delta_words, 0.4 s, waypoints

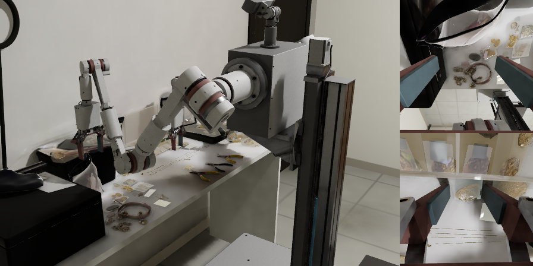R -109 854 2154, 1 100 0, 54 0 84, 47. L -385 656 1565, 0 100 -1, 60 1 80, 78. Camera 865, 0 34 94, 100 0 0

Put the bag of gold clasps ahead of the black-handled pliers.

R left 1 up 1 away 1 tipaway 0 close 20
